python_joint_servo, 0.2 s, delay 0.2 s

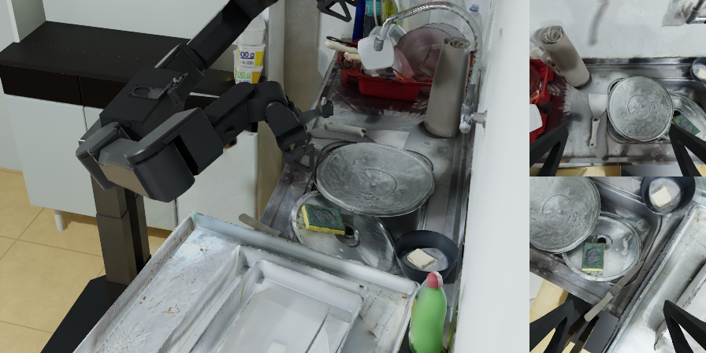R joints -125 40 97 -110 -121 -45 67, 543 -120 275, 37 26 -89, 43 -90 -8, 89. L joints 134 -58 -90 100 90 42 -89, 551 332 431, 71 0 -70, 0 -100 0, 99. Torso joints 100. Base. Camera 829 -1437 1181, -22 78 -58, 96 28 0
right.servo_j([-2.180, 0.695, 1.691, -1.921, -2.119, -0.786, 1.165])
right.gripper.move(0.089)
left.servo_j([2.342, -1.006, -1.563, 1.738, 1.565, 0.727, -1.556])
left.gripper.move(0.099)
torso.move(0.100)
base.move(0.000, 0.000, 0.000)

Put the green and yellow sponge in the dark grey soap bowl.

right.servo_j([-2.033, 0.654, 1.596, -2.001, -2.075, -0.926, 1.102])
right.gripper.move(0.090)
